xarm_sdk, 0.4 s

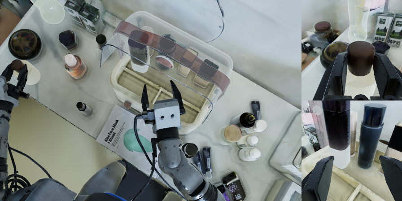R 315 93 212, 73 66 -16, 67 -74 1, 57. L 180 449 117, 92 36 -17, 37 -93 1, 29. Camera 164 17 863, 17 11 -98, 54 -84 0
right.set_servo_cartesian([315.1, 93.0, 211.6, 177.0, -80.9, 45.3])
right.set_gripper_position(588)
left.set_servo_cartesian([180.2, 448.7, 116.6, 177.6, -80.2, 24.1])
left.set_gripper_position(303)

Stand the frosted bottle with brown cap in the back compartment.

right.set_servo_cartesian([316.3, 91.1, 210.5, 177.1, -80.8, 45.0])
right.set_gripper_position(597)
left.set_servo_cartesian([180.3, 451.8, 122.9, 178.6, -81.1, 23.4])
left.set_gripper_position(181)
